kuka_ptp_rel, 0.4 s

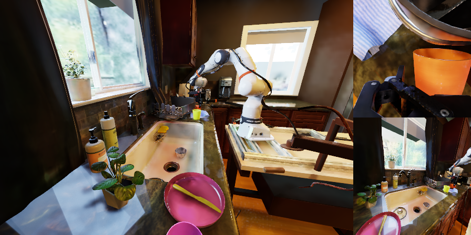R joints -48 36 -5 -96 15 118 64, 402 -469 36, -1 28 -96, 81 -57 -17, 88. Camera 309 934 377, 21 -93 -31, -97 -22 0

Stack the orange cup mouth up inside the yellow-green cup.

PTP_REL {A1 0.11, A2 -0.01, A3 -0.10, A4 0.09, A5 -0.10, A6 -0.15, A7 -0.11}
GRIP(88.6)
